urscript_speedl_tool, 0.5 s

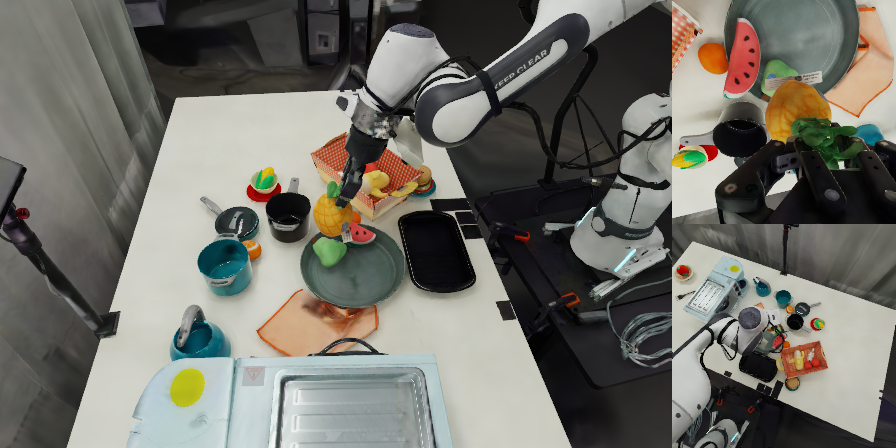R 13 609 626, -32 94 -12, -8 -15 -98, 29. Camera 843, 0 74 67, 100 0 0

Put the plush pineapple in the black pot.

speedl(in_tool([-0.096, -0.073, 0.014, 0.10, 0.09, -0.01]), a=5)
rq_move(254)
